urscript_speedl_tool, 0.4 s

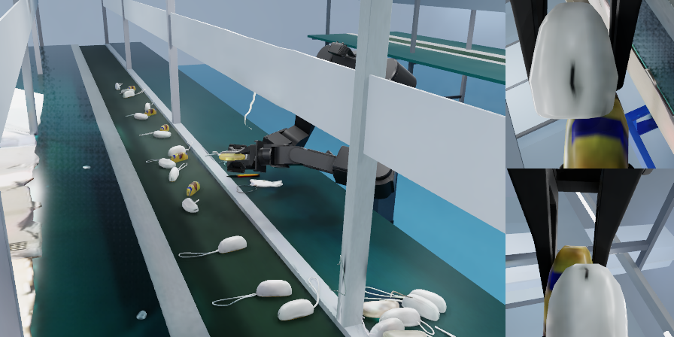R -56 598 1762, 1 -41 -91, 7 -91 41, 29. L -47 584 1710, -86 18 47, -4 91 -41, 21. Camera 808, 0 34 94, 100 0 0

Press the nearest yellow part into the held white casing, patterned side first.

speedl(in_tool([0.000, 0.000, 0.000, 0.00, 0.00, 0.00]), a=5) # right
rq_move(213) # right
speedl(in_tool([-0.002, -0.004, 0.000, 0.00, 0.00, 0.00]), a=5) # left
rq_move(231) # left
